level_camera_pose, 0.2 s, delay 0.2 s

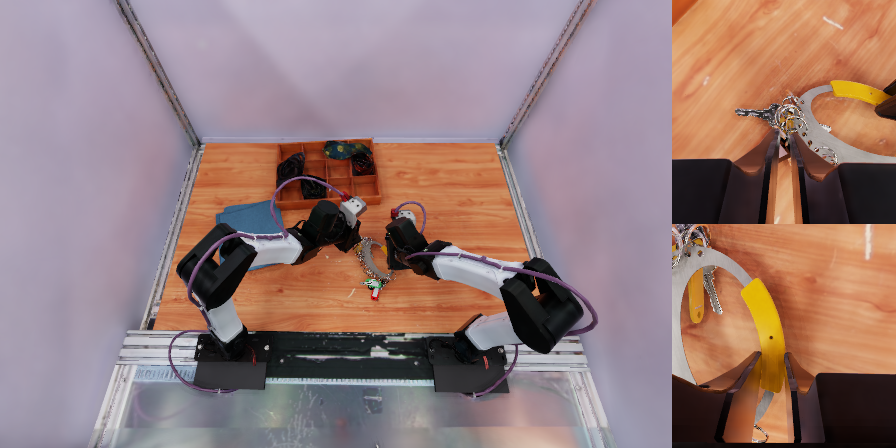R 153 909 415, -18 81 56, 98 11 15, 18. L 52 874 472, 73 51 46, 61 -16 -78, 10. Camera 944, -1 86 51, 100 1 0
R538727354482581556598511515018 L513719368573551546561484422010

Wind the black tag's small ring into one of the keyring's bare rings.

R538727354482581556598512515000 L513718367558577527560482422010
